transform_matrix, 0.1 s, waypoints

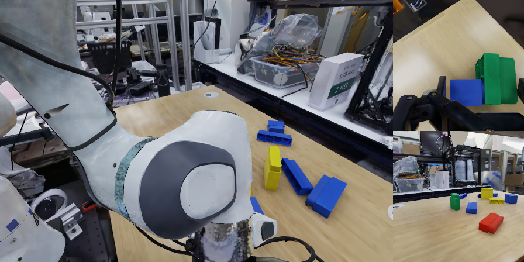R 246 -380 63, -35 -48 -81, -73 68 -9, 87. Camera 214 -398 474, 44 71 -55, 83 -55 -4
matrix: -0.588 -0.731 -0.347 0.246 -0.560 0.677 -0.477 -0.380 0.583 -0.086 -0.808 0.063; gripper: 0.087

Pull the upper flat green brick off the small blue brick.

matrix: -0.589 -0.728 -0.350 0.242 -0.565 0.681 -0.466 -0.383 0.578 -0.077 -0.812 0.051
